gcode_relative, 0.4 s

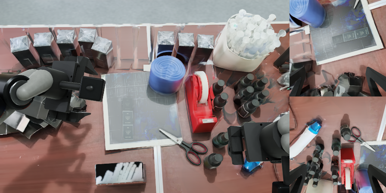R 312 -180 222, 1 0 -100, -1 100 0, 89. L 457 158 172, 15 -53 -83, -94 18 -28, 89. Camera 228 63 745, 36 -5 -93, -3 -100 4

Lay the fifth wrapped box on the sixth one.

T2 G91 G1 X47.9 Y6.4 Z-10.7 A16.0 B-4.4 C-0.4 S90.0
